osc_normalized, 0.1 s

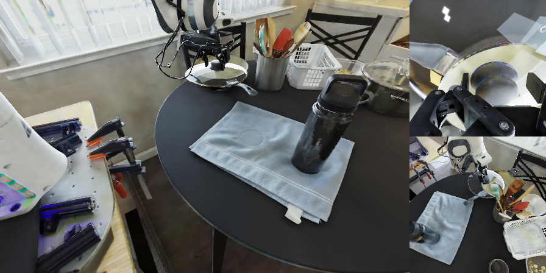R 640 299 112, 23 13 -96, -49 87 0, 76. Camera 210 -402 481, 33 65 -69, 87 -49 -4

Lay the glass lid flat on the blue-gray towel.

[0.000, 0.000, 0.000, 0.000, 0.000, 0.000, -0.71]
